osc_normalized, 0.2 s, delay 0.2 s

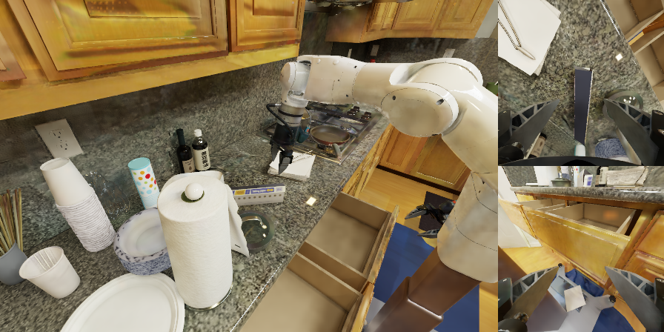R 79 -164 -100, 72 48 -50, 55 -83 1, 78. L 573 119 158, 11 11 -99, -71 71 0, 77. Camera 290 682 580, 48 -67 -57, -81 -58 0

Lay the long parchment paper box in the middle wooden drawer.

[0.000, -0.004, -0.001, -0.003, 0.000, -0.002, -1.00, -0.002, -0.002, -0.001, 0.000, 0.000, 0.000, -0.97]
